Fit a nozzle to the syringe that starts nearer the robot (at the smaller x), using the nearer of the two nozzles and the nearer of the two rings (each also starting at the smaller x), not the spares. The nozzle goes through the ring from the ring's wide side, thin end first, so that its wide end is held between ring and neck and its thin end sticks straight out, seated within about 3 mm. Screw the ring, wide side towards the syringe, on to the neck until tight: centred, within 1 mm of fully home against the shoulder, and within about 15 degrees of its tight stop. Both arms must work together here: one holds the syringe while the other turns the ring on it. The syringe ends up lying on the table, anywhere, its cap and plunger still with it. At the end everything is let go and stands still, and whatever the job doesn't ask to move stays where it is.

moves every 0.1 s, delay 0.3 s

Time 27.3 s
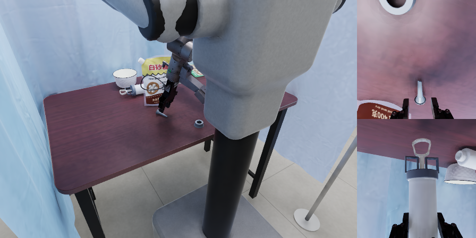C535 R499580489436545562435510425043e596501483 L485611428473595516449500414035e444493403

hold
hold
L501503500500500500490
L502505499500499500490
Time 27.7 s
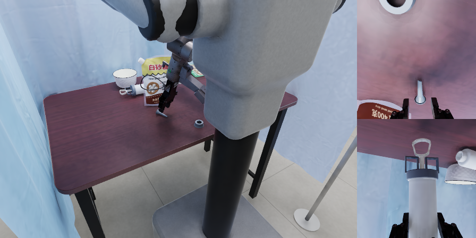C535 R499580490436545562435510425043e597501483 L484611428473595516449500414035e444493403

L502506498500499500493
L501505498
L499505500
L498506501e495510498
L499506501e494511498
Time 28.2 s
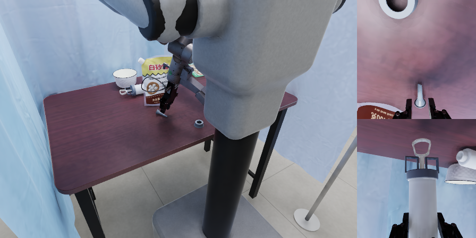C535 R499580490436545562434510425043e597502483 L485612427473595516450500414025e444495404

L499506499
L499506501
L498505501
L498506501
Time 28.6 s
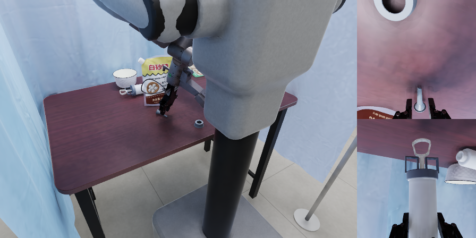C535 R499580490436545562435510425043e597502483 L485615427473595516449500414025e443498403

L498506501
L498505501e494510497
L499504501e493510496
L500504499
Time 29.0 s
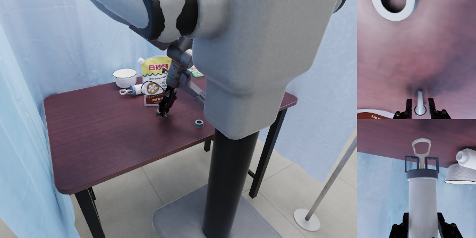C535 R499580490436545562435510425043e597502483 L484617428473595516450500414025e442500404

L500503500
L499502501
L499502501
L499503500
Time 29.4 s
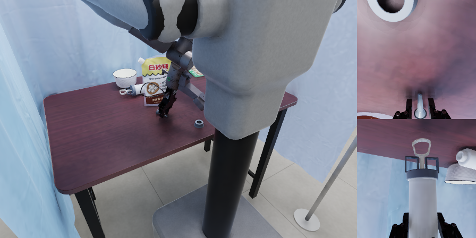C535 R499580490436545562435510425043e597502483 L484618428473595516449500414025e441503403

L499503500e494508496
L499503500e493509495
L500503500
L500503500
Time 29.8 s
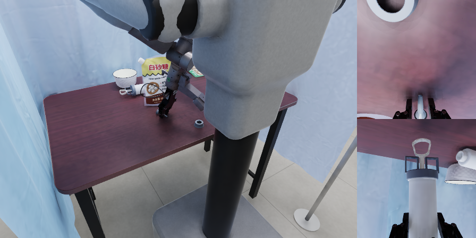C535 R499580490436545562435510425043e597502483 L483619428473595516449500414025e441504403

L500500500
hold
L500499500
hold
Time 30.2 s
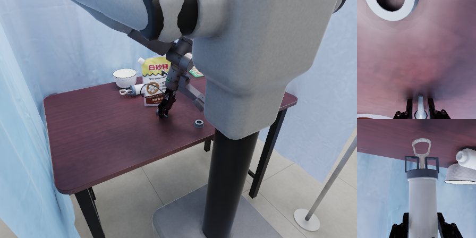C535 R499580490436545562435510425043e597502483 L483619428473595516450500414023e440506402

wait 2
L498501501500500500490
L496501502500500500490
L496501502500500500480
L498501502501500500485
L499500501501500500494e496507497
L499500500500500500494e496508496
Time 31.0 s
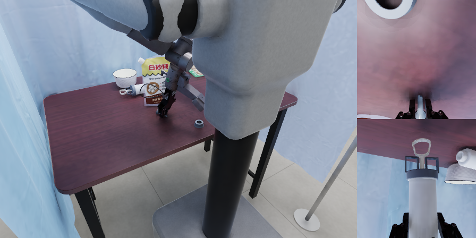C535 R499580490436545562435510425043e597502483 L483619429473595515449500414011e439506401

L503482499497497492494
L506462500496494485494
L505446508498492483494
L507442508498493483494
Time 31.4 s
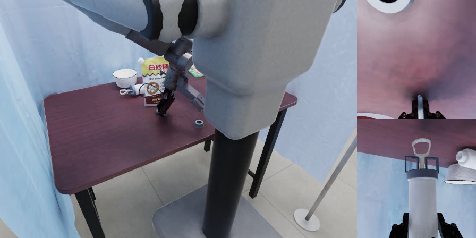C535 R499580490436545562435510425043e597502483 L483619428475596514450500413007e437506398

L507440513499493483494
L508441515499492483494
L507443520499492483494
L506445522499492483494
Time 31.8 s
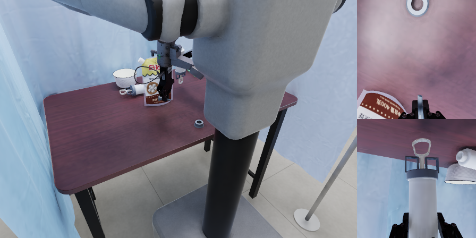C535 R499580490436545562435510425043e597502483 L487599428499600506459505409007e427499381

L505449526499491484494
L505453528499491484494
L504459531499491484494e502494501
L503464533499491483494e503495505
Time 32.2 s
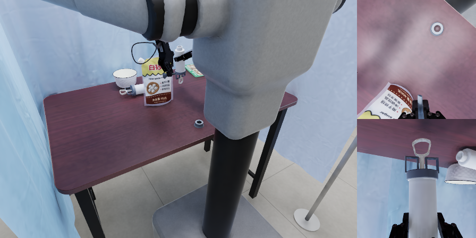C535 R499580490436545562435510425043e597502483 L492576434525597503472510405007e424497371

L500470538499491484494
L500474541499491484494
L499483538498492485494
L498489536499493487494
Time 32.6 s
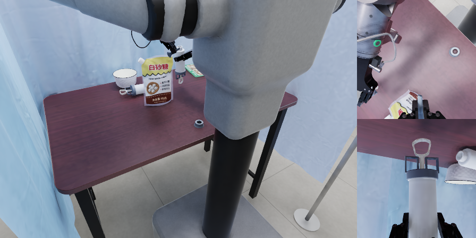C535 R499580490436545562435510425043e597502483 L496561444546589504485512402007e424496371

L497494530499495490494
L497497531499495490494
L496500533499494489494e506509518
L495502535499494489494e507510519
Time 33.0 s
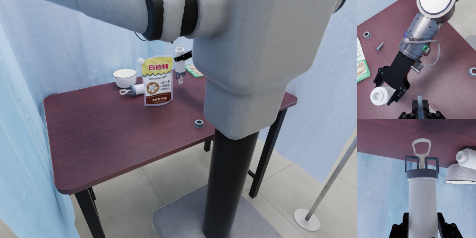C535 R499580490436545562435510425043e597502483 L497552462565575510500513401007e426499378

L493507534499494490494
L494509533500495490494
L494510530500496491494
L495508523499497493494
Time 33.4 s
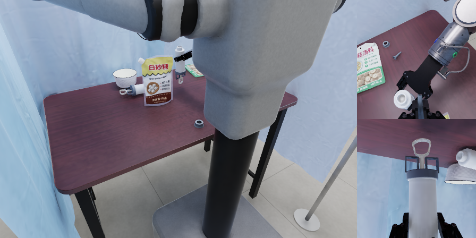C535 R499580490436545562435510425043e597502483 L497550476575564516510512401007e429503385

L495509517499497494494
L495508514500497494494
L495509511500497495494
L496507509500498496494
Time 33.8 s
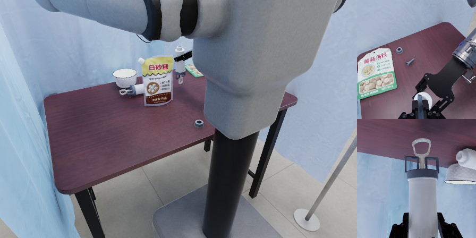C535 R499580490436545562435510425043e597502483 L495552487582554520518510402007e432509392

L497506506500499497494
L497506505500499498494
L497506504500499498494e503500504
L497505504500499498494e503500504
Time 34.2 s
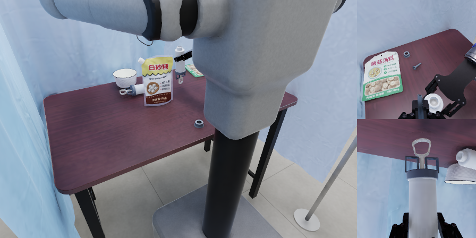C535 R499580490436545562435510425043e597502483 L494554493585547524522510403007e433513395

L496507504499499499494
L497505503
L498505500
L499503498
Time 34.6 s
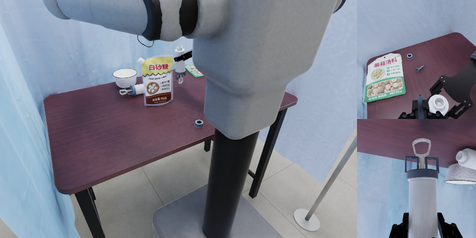C535 R499580490436545562435510425043e597502483 L494554495586544526525509404007e434514396

L499503497
L499503497
L498503498
L499502498
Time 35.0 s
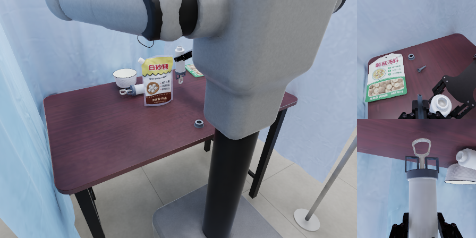C535 R499580490436545562435510425043e597502483 L494555496586543527525509404007e435514397

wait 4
L503501496501501494494
L506501492502501489494
L506504491502500487494
L507502491503500487494
